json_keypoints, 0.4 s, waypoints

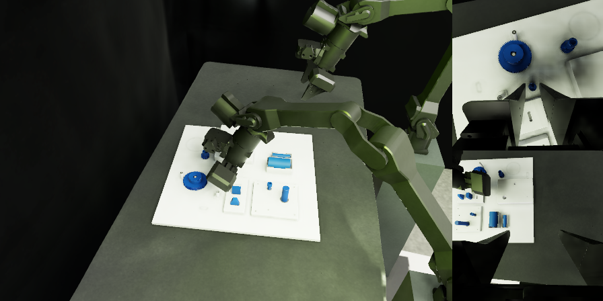R 336 -215 170, 42 5 -90, 10 -99 0, 86. L 511 22 26, 42 -6 -91, -15 -99 -1, 24. Camera 346 694 693, 17 -74 -65, -97 -23 0
{"right": {"points": [284.6, -221.0, 278.4, 330.2, -162.6, 170.1, 341.0, -268.1, 169.6]}, "left": {"points": [461.0, 28.5, 135.2, 507.8, 0.2, 26.2, 514.4, 43.3, 26.6]}}

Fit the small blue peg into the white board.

{"right": {"points": [285.9, -221.9, 279.3, 330.4, -163.5, 170.6, 340.7, -268.9, 169.8]}, "left": {"points": [461.1, 27.9, 134.6, 510.1, 10.6, 25.9, 513.5, 32.3, 26.2]}}
